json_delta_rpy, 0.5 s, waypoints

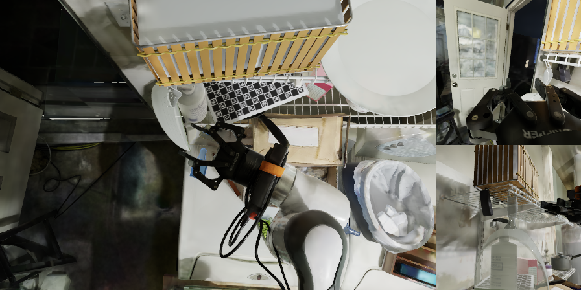R 584 149 624, 36 93 7, 93 -37 9, 56. Camera 486 82 1202, 16 1 -99, 6 -100 0

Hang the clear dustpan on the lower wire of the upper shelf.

{"arm": {"position": {"x": 1.5, "y": 1.1, "z": 2.0}, "rotation": {"roll": -0.1, "pitch": 0.0, "yaw": 0.1}}}
